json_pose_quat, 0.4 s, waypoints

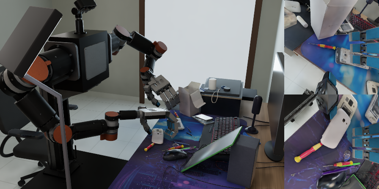R 457 -42 39, 9 -11 -99, -99 -13 -8, 64, tips -100 -56 141, -116 -135 144, -88 -151 141, -62 -168 138. L 417 218 91, 27 35 -90, 93 -34 14, 58, tips -101 59 139, -109 131 141, -82 147 140, -51 156 134. Camera 847 -1352 754, -32 88 -34, 94 34 0
{"right": {"position": [0.457, -0.042, 0.039], "rotation": [0.009, 0.750, -0.658, 0.070], "gripper": 0.064, "thumb": [-0.100, -0.056, 0.141], "index": [-0.116, -0.135, 0.144], "middle": [-0.088, -0.151, 0.141], "ring": [-0.062, -0.168, 0.138]}, "left": {"position": [0.417, 0.218, 0.091], "rotation": [0.066, -0.790, -0.570, -0.217], "gripper": 0.058, "thumb": [-0.101, 0.059, 0.139], "index": [-0.109, 0.131, 0.141], "middle": [-0.082, 0.147, 0.140], "ring": [-0.051, 0.156, 0.134]}}

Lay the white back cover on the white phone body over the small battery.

{"right": {"position": [0.464, -0.067, 0.035], "rotation": [0.060, 0.735, -0.671, 0.075], "gripper": 0.066, "index": [-0.115, -0.135, 0.144], "middle": [-0.088, -0.151, 0.140], "ring": [-0.062, -0.169, 0.138]}, "left": {"position": [0.417, 0.217, 0.091], "rotation": [0.066, -0.790, -0.570, -0.216], "thumb": [-0.101, 0.060, 0.139]}}
